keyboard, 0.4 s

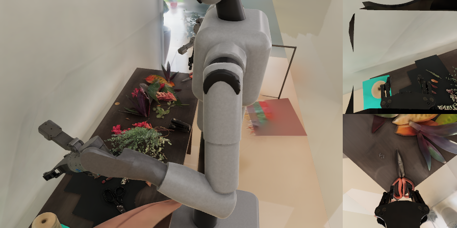R 137 784 1443, -16 98 -13, -62 1 79, 36. L -353 618 518, -70 60 39, 48 -1 88, 72. Camera 848, 0 62 78, 100 0 0

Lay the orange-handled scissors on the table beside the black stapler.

R> a7 f7 s5 q1
